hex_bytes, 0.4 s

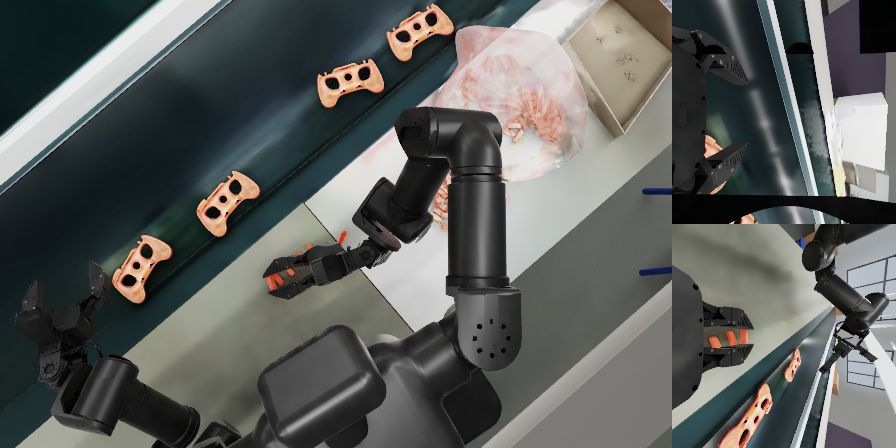R -135 1310 -66, -82 49 -30, -34 1 94, 30. L -548 1239 -32, -28 60 75, 94 3 33, 108. Camera 1350, 0 100 5, 100 0 0

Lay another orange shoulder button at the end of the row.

8087CB8E4A849656D0C69800800800800800800000
